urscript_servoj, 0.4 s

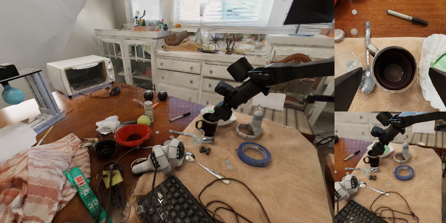R joints -15 125 104 -32 -8 -9, 551 -126 114, 62 -3 -79, -6 -100 0, 86. Camera 437 444 453, 45 -73 -52, -86 -52 -1
servoj([-0.2637, 2.1750, 1.8140, -0.5546, -0.1311, -0.1622])
rq_move(0)

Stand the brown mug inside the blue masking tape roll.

servoj([-0.2618, 2.1884, 1.8141, -0.5343, -0.1307, -0.1599])
